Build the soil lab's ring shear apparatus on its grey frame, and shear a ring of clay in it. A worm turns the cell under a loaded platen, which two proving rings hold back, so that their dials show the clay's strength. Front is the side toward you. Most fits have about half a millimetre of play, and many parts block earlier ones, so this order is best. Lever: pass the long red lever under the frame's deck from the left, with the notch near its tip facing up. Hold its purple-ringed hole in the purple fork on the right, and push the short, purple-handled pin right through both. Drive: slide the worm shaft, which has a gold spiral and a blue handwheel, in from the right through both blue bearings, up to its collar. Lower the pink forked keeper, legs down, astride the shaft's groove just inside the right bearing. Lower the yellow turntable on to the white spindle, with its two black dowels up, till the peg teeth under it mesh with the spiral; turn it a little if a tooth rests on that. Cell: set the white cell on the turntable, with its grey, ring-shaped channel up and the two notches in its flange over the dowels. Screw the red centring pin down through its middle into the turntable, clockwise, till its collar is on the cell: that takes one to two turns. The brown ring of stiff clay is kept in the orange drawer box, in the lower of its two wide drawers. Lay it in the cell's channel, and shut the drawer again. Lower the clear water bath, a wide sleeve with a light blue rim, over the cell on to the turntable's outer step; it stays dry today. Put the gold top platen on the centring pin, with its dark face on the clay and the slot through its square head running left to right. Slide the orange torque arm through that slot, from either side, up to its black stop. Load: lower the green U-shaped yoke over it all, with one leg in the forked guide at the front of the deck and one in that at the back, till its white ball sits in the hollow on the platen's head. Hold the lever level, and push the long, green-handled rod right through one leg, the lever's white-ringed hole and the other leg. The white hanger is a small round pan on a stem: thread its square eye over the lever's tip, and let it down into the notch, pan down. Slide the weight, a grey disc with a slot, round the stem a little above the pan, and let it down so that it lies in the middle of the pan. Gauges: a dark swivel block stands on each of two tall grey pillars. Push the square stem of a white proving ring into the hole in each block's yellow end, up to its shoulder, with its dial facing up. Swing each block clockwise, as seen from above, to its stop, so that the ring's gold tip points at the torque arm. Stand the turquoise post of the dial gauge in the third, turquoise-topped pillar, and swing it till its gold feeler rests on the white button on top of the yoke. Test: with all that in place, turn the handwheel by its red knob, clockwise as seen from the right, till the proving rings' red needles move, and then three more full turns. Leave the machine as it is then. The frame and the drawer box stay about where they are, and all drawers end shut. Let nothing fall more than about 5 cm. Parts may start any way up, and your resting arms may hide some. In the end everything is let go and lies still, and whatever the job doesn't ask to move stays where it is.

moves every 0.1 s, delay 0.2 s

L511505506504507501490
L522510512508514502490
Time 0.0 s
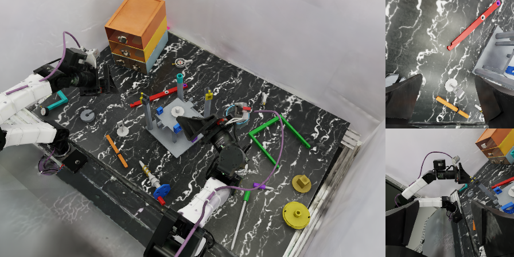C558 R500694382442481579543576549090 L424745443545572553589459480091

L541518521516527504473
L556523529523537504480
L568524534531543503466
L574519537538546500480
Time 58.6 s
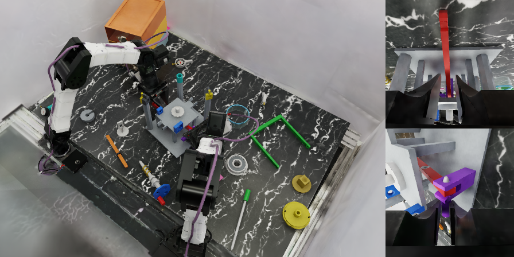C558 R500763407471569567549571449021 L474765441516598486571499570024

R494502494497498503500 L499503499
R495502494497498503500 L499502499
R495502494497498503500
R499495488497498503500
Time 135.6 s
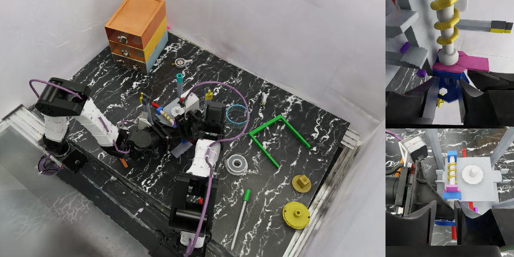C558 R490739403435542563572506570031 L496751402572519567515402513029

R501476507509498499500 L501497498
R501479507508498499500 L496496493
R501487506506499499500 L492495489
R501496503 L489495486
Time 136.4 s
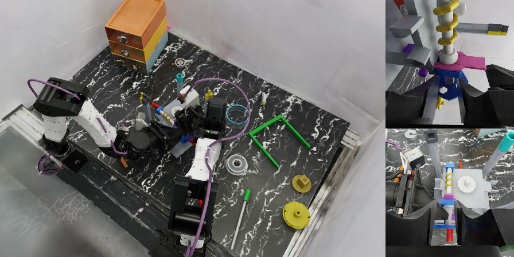C558 R490731405434537565570499571031 L493751402569518570514402512030

R500505499 L492497476499505501500
R500505498 L494498473498507501500
R500505498 L496499473498508501500
R500505498 L499499474498509501500
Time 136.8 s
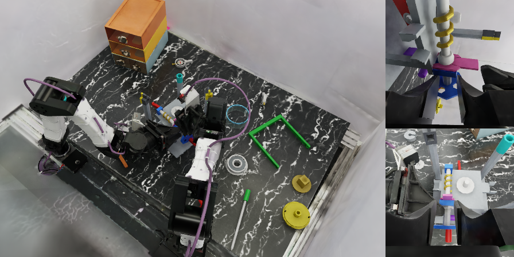C558 R490731405434536566570498571031 L490749403566517573512402512030

R500505498 L501501475498509501500
R500505498 L502501475498509501500
R500504499 L503501475498510501500
R500502500 L503501475498510501500
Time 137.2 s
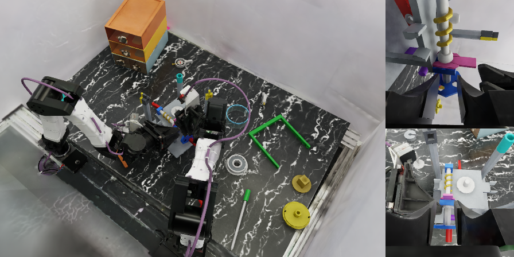C558 R490731405434537565570499571031 L489749403565517574512401513030

L503500478498509501500
L503501485499507501500
L502501492499504501500
L502502496
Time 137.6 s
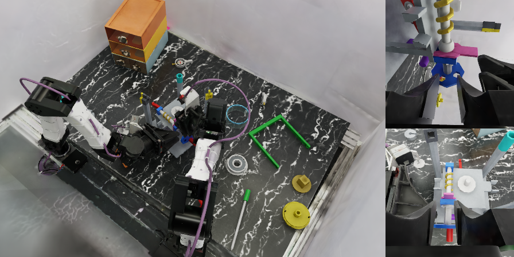C558 R490732405434537565570499571031 L489749398569518570513402513030

L501502498
hold
hold
hold
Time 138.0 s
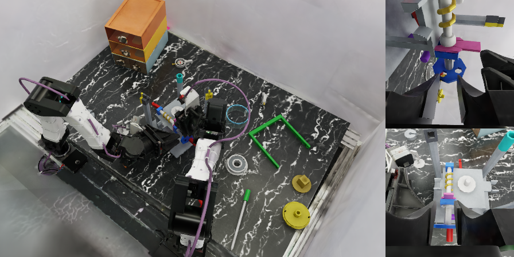C558 R490732405434537565570499571031 L490749396571519568514402513030

hold
R512500496497507500500
R523500493495514500500
R543501484492526500500
R557501475489535500500
R565504466487543500505 L499487503501501500500
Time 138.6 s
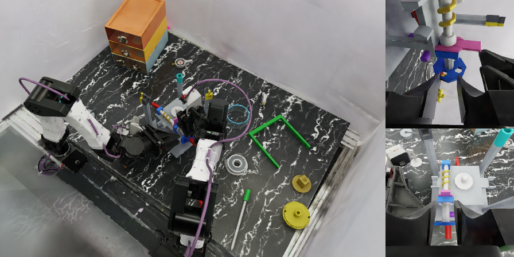C558 R494732405438539568574500567031 L490749396571519568514402513030

R569508462485547501505 L498474505502502500500
R570517458484550502506 L493453510505505501500
R571523455483551502500 L488438514508507502500
R570526452484552502500 L480433520512509506500
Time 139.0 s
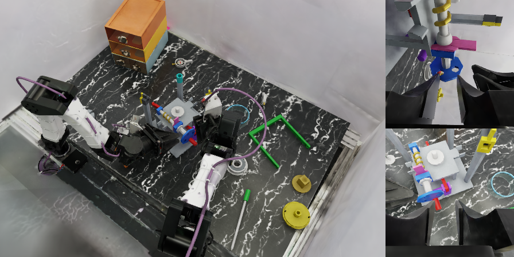C558 R513731396469546583594503533036 L489746396572519567513402513030

R569526450485553501500 L474438524516511510500
R568525448487554500505 L471453524520513514500
R567523447488554499505 L471465521523514517500
R566521445490555498506 L478482518525515520500
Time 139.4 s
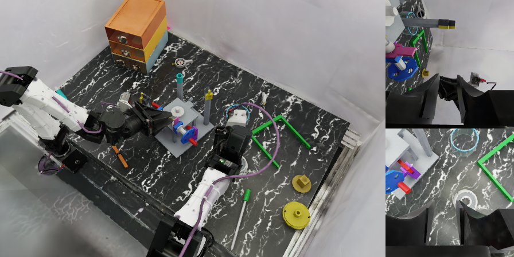C558 R533737383510558581599505485038 L483719402577510563507400507030

R566519444491555497500 L484494515526515521500
R564516443493556495500 L492501518530516523500
R563514443495556494500 L498501522533516523500
R561515444497556493500 L497497527537516522500
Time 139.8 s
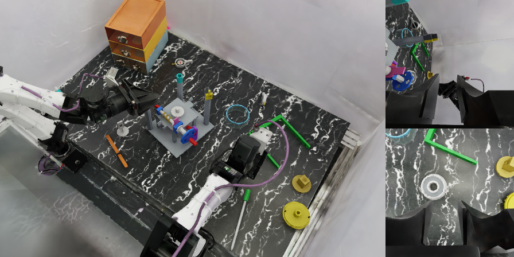C558 R552743369547564561580500439044 L475708410581506558517402487030

R561514444499557492500 L495489530539517519500
R559511446502556489500 L486483529543517517500
R556508448505555486500 L479478527545517516500
R550504454507549485500 L478482520544516514500
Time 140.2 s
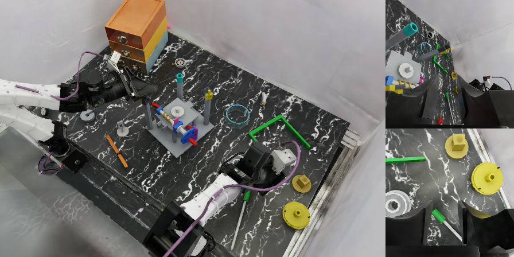C558 R568749354571565526540493409044 L472709422584508553534416458030

R544503459508544484500 L481487515541516513500
R534501466507535485500 L489499511535516513500
R527499473506529486500 L495511511530515513500
R518496482504520489500 L502530514524515514500
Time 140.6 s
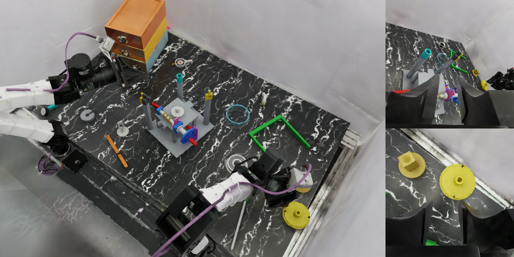C558 R581753341581559494497493400044 L464705431589502546538441429030

R511495487503513492500 L508546518520516515500
R507495491501508494500 L513562521514516515500
R505495492501506495500 L516565520510516512500
R504496493500506496500 L514559514506515508500
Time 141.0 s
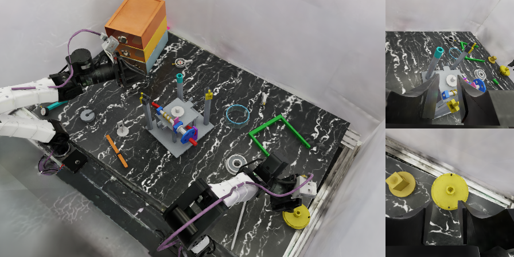C558 R586754337582554483481498402044 L463714437592508537537460416030

R503497493500505496500 L512545510505514503500
R503497493499504497500 L509526507506511499500
R502499495499503498500 L507517506506509497500
R500500496 L504506504506507496500
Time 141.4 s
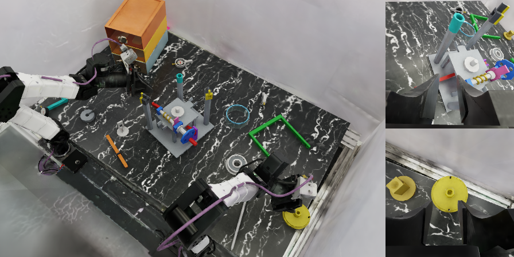C558 R587753337583552481478500402044 L466738442593524526534463414030

R499501499 L503498504506505496500
R499502500 L502494503506504496500
R499502501 L501494503506503496500
R499502501 L501495503506502497500
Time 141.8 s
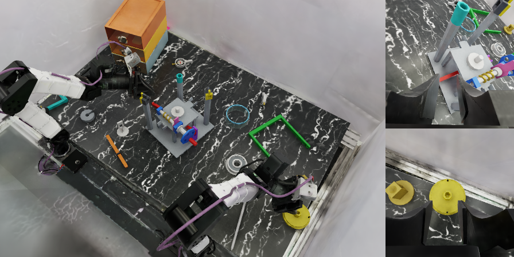C558 R587752335584550479475500403044 L467742442595524522530463412030

R499502501 L500496503505502497500
R499502501 L500498503504501498500
R499502501 L500500502
R499502501
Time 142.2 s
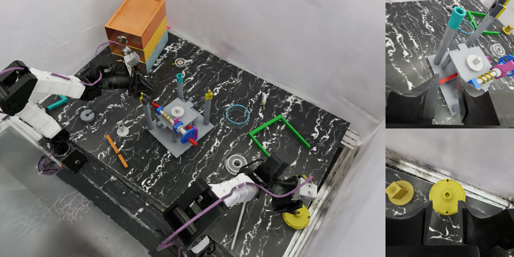C558 R587752335584550478475500403044 L468740442595521521528465410030

hold
hold
hold
hold
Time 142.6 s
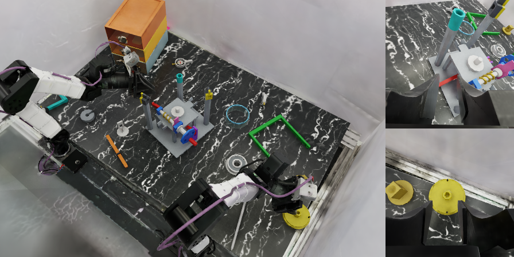C558 R587752335584550478475500403044 L468740443596520521527467409030

R503510499500499501507
R507520498500500501507
R511528497500500501508
R514528497
R516521500503498498500
